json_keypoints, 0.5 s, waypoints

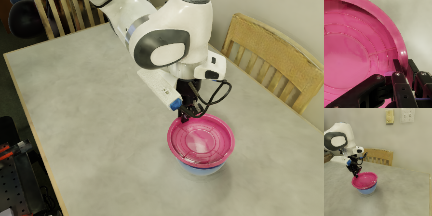R 595 -85 96, 0 0 -100, 1 100 0, 12. Camera 278 -486 677, 36 58 -73, 85 -53 0
{"arm": {"points": [594.5, -84.9, 216.1, 594.5, -101.0, 96.1, 594.7, -69.2, 96.0]}}

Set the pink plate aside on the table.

{"arm": {"points": [620.3, -20.0, 243.9, 619.9, -30.0, 123.9, 620.0, -9.9, 123.9]}}
